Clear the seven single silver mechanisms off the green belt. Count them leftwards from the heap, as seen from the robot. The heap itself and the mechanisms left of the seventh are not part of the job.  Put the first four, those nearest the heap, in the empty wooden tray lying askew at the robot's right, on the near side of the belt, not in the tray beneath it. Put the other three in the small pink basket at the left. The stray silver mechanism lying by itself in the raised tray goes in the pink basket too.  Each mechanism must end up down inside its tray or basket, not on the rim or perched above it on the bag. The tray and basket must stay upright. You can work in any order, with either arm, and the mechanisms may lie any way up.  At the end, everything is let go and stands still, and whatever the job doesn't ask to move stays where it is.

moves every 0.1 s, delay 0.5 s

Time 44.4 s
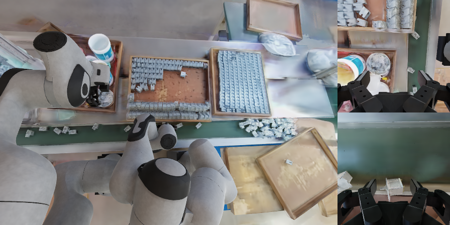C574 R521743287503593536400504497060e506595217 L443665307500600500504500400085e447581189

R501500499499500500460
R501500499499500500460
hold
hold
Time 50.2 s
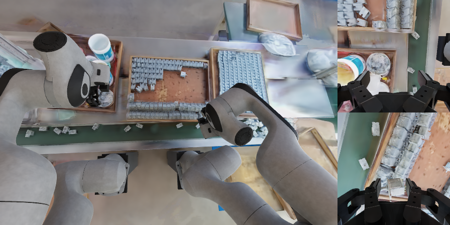C574 R572693294495590542462459583044e591585197 L443665307500600500504500400085e447581189

R548516500498508496490e478481530
R549518497498508496490
R551519494497508495490
R551519492497508495490
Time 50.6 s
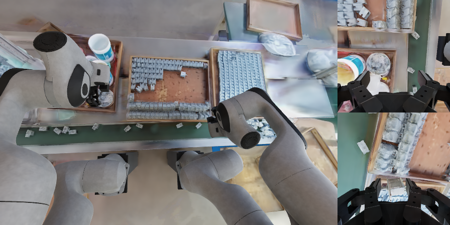C574 R584693295502588547470456584044e584584193 L443665307500600500504500400085e447581189

R550520490496507495490
R549521488496506496490
R549522487496506496490
R549522484496505496490
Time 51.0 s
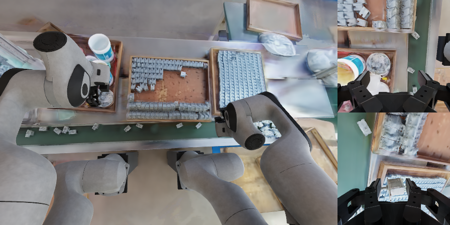C574 R599696295512587548475455586044e576581197 L443665307500600500504500400085e447581189

R549522482495505495490
R548522481495505495490
R548522479495504495490
R548522477494504495490e510494547
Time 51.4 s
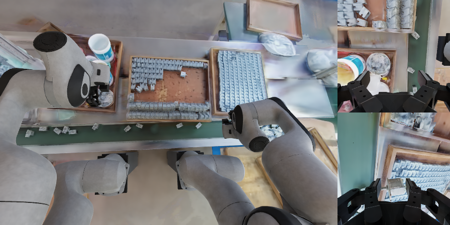C574 R611700293519586547478457588044e572578202 L443665307500600500504500400085e447581189

R546522477494503495490
R547520475494504496490
R547519473494504496490
R547518471493504496490
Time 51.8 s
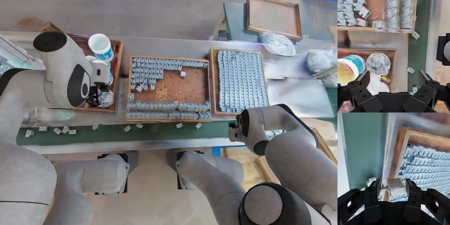C574 R625705287526585545481459589044e569575211 L443665307500600500504500400085e447581189

R547517469493503495490
R547516468493503495490
R546515467493502496490
R546513465492502496490
